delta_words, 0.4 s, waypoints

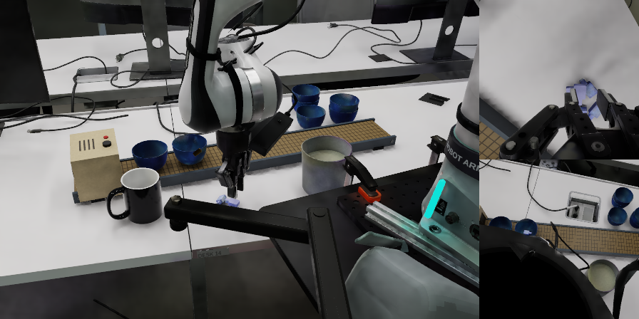R -10 610 828, 2 100 -1, -45 0 -89, 30. Camera 667, 0 54 84, 100 0 0

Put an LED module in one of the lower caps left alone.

R left 4 down 25 away 7 tipaway 1 ccw 1 tipleft 1 open 1
